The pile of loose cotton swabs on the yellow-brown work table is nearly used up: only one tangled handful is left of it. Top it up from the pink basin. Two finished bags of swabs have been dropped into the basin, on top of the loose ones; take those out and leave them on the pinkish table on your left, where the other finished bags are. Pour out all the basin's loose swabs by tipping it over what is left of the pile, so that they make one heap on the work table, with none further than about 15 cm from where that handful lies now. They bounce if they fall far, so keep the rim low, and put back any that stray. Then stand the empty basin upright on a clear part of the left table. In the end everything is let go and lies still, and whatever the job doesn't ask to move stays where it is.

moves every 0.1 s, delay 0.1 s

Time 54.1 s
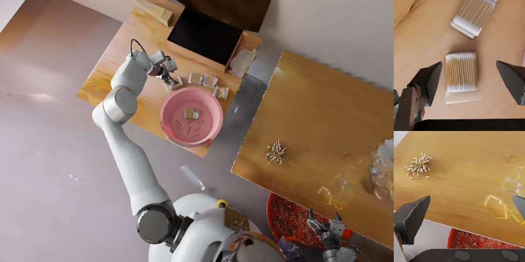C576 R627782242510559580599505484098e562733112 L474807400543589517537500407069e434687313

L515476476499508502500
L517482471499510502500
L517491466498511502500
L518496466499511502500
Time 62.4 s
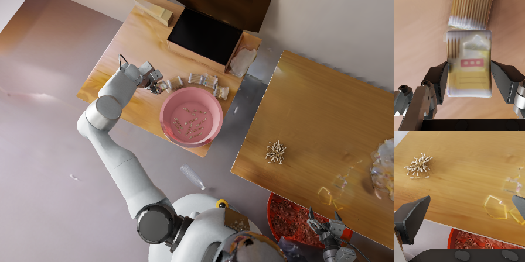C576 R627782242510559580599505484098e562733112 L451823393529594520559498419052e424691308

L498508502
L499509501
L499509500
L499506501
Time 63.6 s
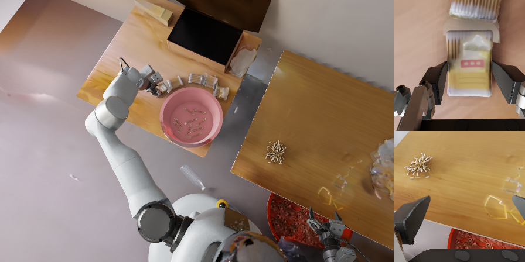C576 R627782242510559580599505484098e562733112 L451830393530593520559499419065e427696310

hold
hold
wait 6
L500490499
L500481499
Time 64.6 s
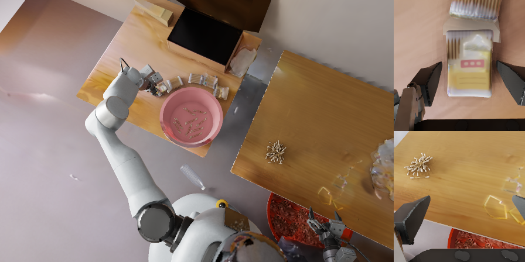C576 R627782242510559580599505484098e562733112 L451828393530593520559498419068e426695309

L501473496497498498500
L504470490494497495500
L505470488493496492500
L505473486492496491500
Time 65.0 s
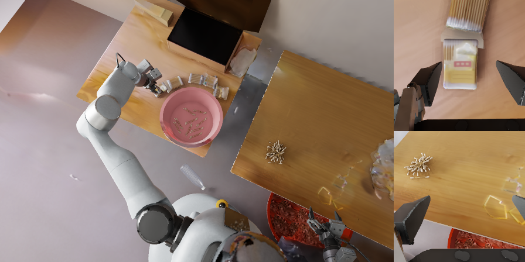C576 R627782242510559580599505484098e562733112 L454815389537592513562486423068e422689306

L506475485491495491500
L507475485490495490500
L507479484490494489500
L505483485490494489500
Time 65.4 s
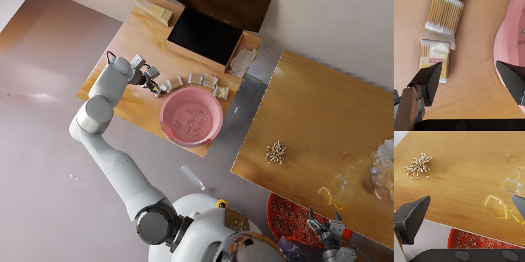C576 R627782242510559580599505484098e562733112 L458805382551586503563465431068e419688304

L505488485490495490492
L503494489492495492492
L502497491494496494494
L500499494496498497500
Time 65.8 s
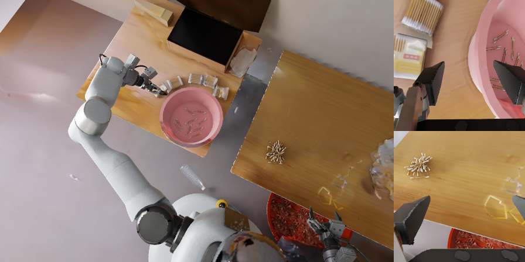C576 R627782242510559580599505484098e562733112 L460802377560580497562451439061e418689303

L501498495497498497494
L502498495497498497494
L501498494496498497500
L501498494496498497500
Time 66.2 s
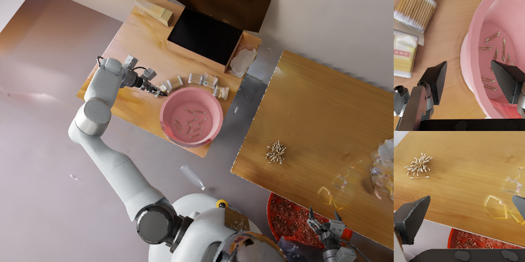C576 R627782242510559580599505484098e562733112 L462801375564577495561446443056e418690303

L500499495497498497500
L501499495497498497500
L500499496497498498500
hold
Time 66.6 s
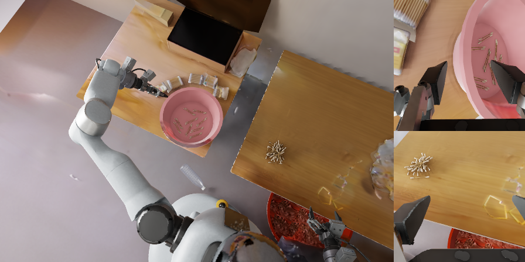C576 R627782242510559580599505484098e562733112 L463800373567574493560441446056e418691303

hold
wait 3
L502505501
L505511502
L511516501
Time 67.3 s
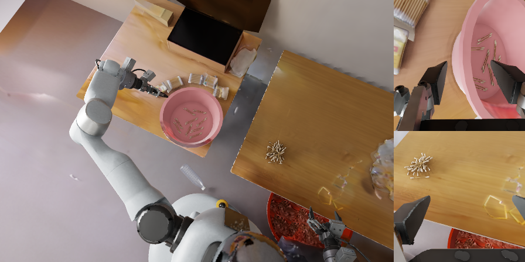C576 R627782242510559580599505484098e562733112 L463802373567574493560440447056e418692304

L514518501
L510512500
L509510500
L510511501
